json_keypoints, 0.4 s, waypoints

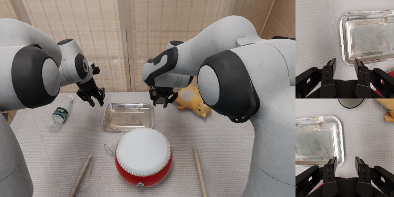R 592 -79 144, 3 18 -98, -14 -97 -18, 38. L 607 229 146, -2 -19 -98, -16 -97 19, 38. Camera -86 -2 834, 72 -2 -69, -3 -100 -1
{"right": {"points": [587.7, -99.6, 261.7, 595.5, -50.5, 148.7, 587.6, -106.7, 138.5]}, "left": {"points": [610.0, 251.5, 263.5, 602.8, 200.6, 151.2, 611.8, 256.8, 140.1]}}

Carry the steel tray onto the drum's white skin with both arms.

{"right": {"points": [607.0, -93.4, 246.3, 609.6, -40.8, 134.8, 605.6, -97.0, 123.0]}, "left": {"points": [629.0, 249.1, 247.1, 624.6, 196.1, 135.8, 628.7, 252.3, 123.7]}}
